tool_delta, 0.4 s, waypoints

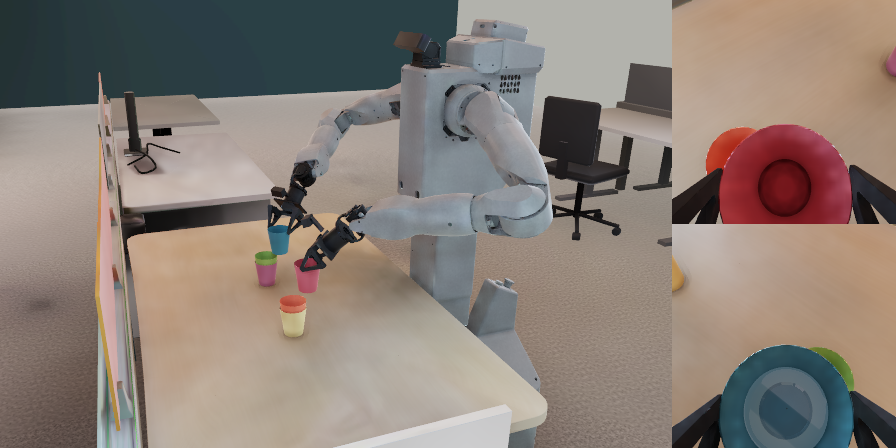R -185 701 1875, -38 69 -61, -84 1 54, 76. L -80 693 1582, -70 69 20, 28 0 96, 75. Camera 897, 0 34 94, 100 0 0

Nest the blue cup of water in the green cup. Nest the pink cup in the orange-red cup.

R520523508499502499495 L512468512503500497495
